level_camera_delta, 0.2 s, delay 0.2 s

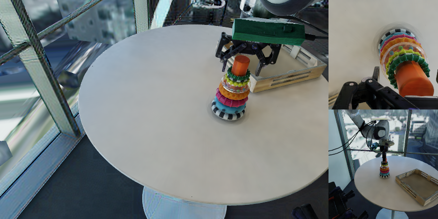R 209 371 502, -1 100 1, -98 -1 20, 85. Camera 524, 0 72 70, 100 0 0

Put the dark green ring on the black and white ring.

R499449500500500500502
